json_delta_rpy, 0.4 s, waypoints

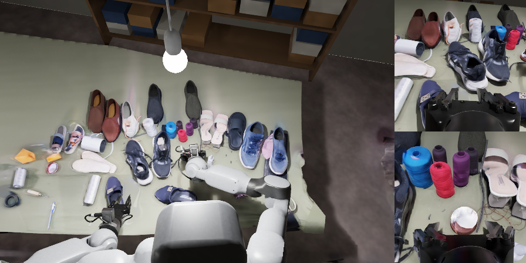R 579 -11 56, 59 7 -80, 10 -99 -1, 86. L 322 299 197, 74 -5 -67, -7 -100 0, 33. Camera 3 -39 1446, 45 0 -89, -5 -100 -2

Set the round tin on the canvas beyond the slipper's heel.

{"right": {"position": {"x": 21.9, "y": -1.7, "z": -40.0}, "rotation": {"roll": -0.4, "pitch": 0.1, "yaw": -0.4}}, "left": {"position": {"x": 0.0, "y": 0.0, "z": -0.1}}}
